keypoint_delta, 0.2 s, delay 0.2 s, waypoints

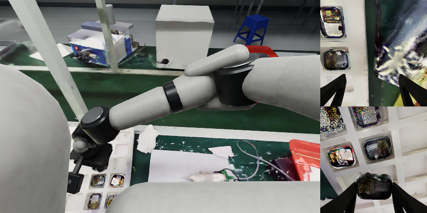R -197 496 218, -1 100 0, -98 -1 21, 45. L -464 503 177, 0 100 0, -100 0 -4, 69. Base. Camera 580, 0 72 69, 100 0 0

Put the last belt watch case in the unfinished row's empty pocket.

R435500474489500517511500487 L499500499496499501505499502 B500500500
